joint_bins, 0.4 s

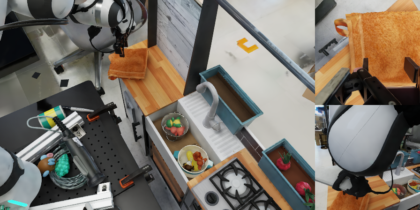R joints 35 54 6 -93 -12 147 85, 509 431 228, 1 -1 -100, 60 80 0, 59. Camera 271 -357 1080, 24 47 -85, 89 -46 0

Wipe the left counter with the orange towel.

130 128 126 128 132 129 126 255
